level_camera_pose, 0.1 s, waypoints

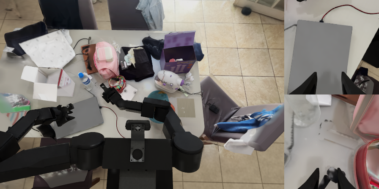R -258 1129 407, -52 67 53, 70 -1 71, 26. L -410 962 199, 38 90 20, 48 -1 -88, 34. Camera 1172, 0 95 32, 100 0 0
R436782352448567553570499571026 L398740300538590520548499412034

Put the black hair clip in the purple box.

R440772350447566553570498571022 L398740300539590521548500412034
